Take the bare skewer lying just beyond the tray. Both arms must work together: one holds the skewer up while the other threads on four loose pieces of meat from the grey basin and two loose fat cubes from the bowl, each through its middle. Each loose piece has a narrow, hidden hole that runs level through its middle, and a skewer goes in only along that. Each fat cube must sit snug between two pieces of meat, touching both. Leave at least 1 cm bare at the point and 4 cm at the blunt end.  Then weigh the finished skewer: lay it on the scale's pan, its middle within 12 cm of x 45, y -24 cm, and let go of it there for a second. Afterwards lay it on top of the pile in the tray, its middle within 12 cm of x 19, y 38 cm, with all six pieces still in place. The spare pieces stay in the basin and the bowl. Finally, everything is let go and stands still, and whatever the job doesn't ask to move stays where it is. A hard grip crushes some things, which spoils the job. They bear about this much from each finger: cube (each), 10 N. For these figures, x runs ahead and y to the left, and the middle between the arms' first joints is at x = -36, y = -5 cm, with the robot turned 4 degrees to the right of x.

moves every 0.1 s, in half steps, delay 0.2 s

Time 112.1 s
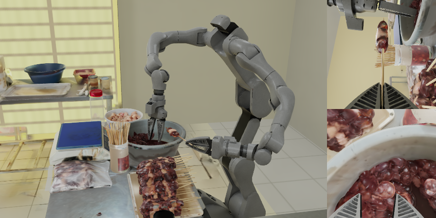C520 R489694665492598484413500550049e492585754 L527668605406501535501600499003e642614623

R495496496
hold
hold
hold
hold
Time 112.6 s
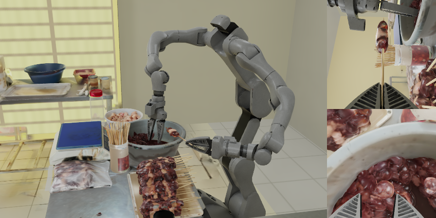C520 R488696665491599485414500551049e493584753 L527668605406501535501600499003e642614623

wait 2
R491526504
R485546506
R489544505
R497536500
R498534497
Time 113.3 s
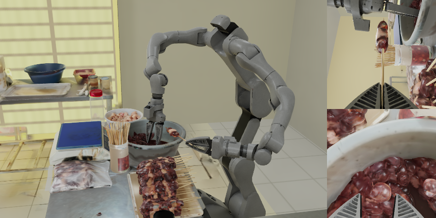C520 R486700666491599485414500551049e493587753 L527668605406501535501600499003e642614623

R499532496
R500522497
R500518497
R498518497
R499516498
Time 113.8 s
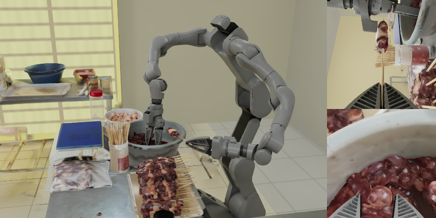C520 R486707665491599485414500551049e495591751 L527668605406501535501600499003e642614623

R500514497
R499514498
R500514500
R500514500
R499510498
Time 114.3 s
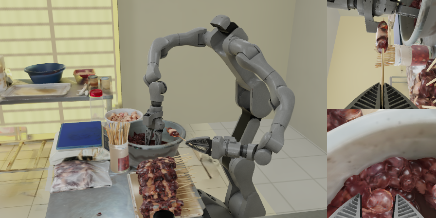C520 R486710664491599485414500551049e496593750 L527668605406501535501600499003e642614623

R500506500
hold
R500504500500500500483
R500504500500500500483
R500502500500500500493
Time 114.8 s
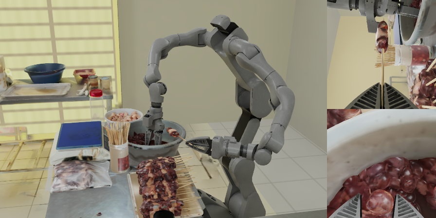C520 R485711664491599485414500552044e496594750 L527668605406501535501600499003e642614623

hold
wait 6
R502474503
R504448509
R506430505498486501500
R505426504498474501500
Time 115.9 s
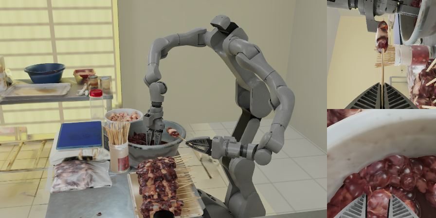C520 R486709665492599486414500551032e496592751 L527668605406501535501600499003e642614623

R508436504500466500500
R508448504498464501500e491474509
R511454505500464500500e494480509
R513458508500464497500
R511456505500462500500
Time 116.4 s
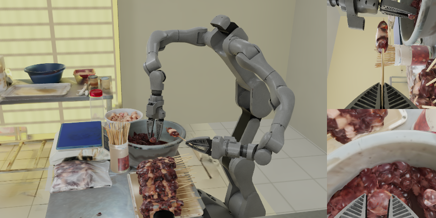C520 R488695665494598482405500531032e492583753 L527668605406501535501600499003e642614623

R512454503498464501500
R516454498500464500500
R514454492500464500500
R520454483498464501500
R524454478498462501500
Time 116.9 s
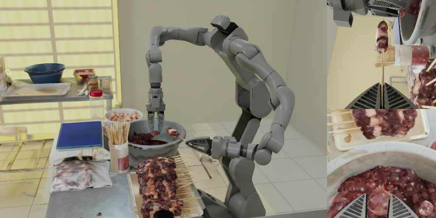C520 R491685666502598481400501495032e492575754 L527668605406501535501600499003e642614623

R525454472498462501500e512450482
R523456474498464501500
R521454470498462501500
R522454472498462501500
R510470480498480501500
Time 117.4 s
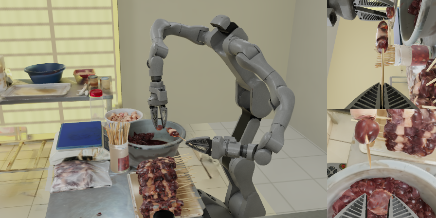C520 R497674661508598482408501462032e493566750 L527668605406501535501600499003e642614623

R501488492
hold
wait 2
R501496494
R503496490
R505496489
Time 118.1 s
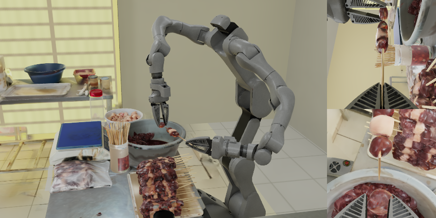C520 R499670658510598483413500451032e495562748 L527668605406501535501600499003e642614623

R503496493
R505496494
R506496491
R507498493
R507498493
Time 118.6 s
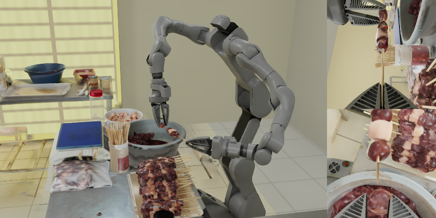C520 R500670656510598483413500451032e496562746 L527668605406501535501600499003e642614623

R507498490
R509498491
R510498490
R510498490
R510500490
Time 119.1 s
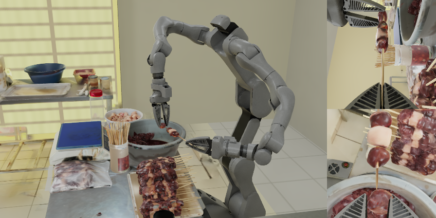C520 R501669654509598483413500451032e497562744 L527668605406501535501600499003e642614623

R508500494
R510498493
R510498490
R510500490
R508500494e500514497
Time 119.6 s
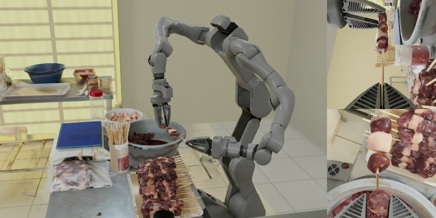C520 R502669652509598483413500451032e498563743 L527668605406501535501600499003e642614623

R510498493e500514497
R510500493
R509500491
R507500493
R507500493
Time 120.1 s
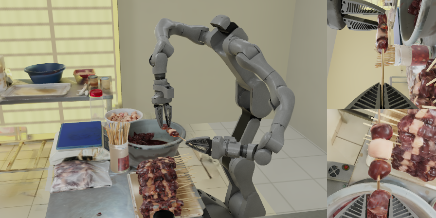C520 R503669650510598483413500451032e499565741 L527668605406501535501600499003e642614623

R507498490
R509498489
R507498493
R507500493
R510498490e502516496
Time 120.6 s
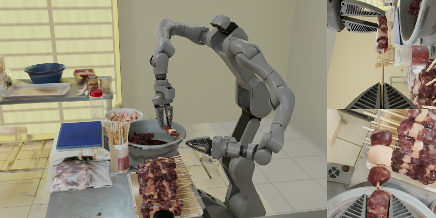C520 R504669648510598483413500451032e501566739 L527668605406501535501600499003e642614623

R512498486e503518493
R516500491
R516498488
R517498486
R518498484
